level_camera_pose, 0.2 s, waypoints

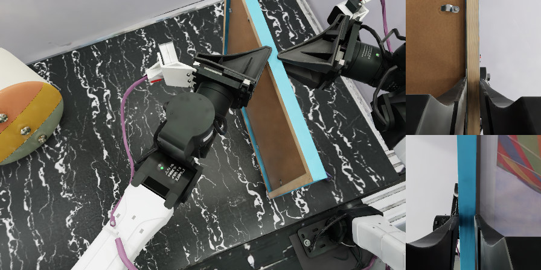R 132 400 252, -93 0 36, 0 100 -1, 20. L 88 398 255, 42 -1 91, -2 -100 0, 15. Camera 757, 0 96 29, 100 0 0
R533600313407500536500600499020 L522600314542499591498400500015

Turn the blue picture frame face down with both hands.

R525602312410501543499600497000 L515600308545501589500400501000
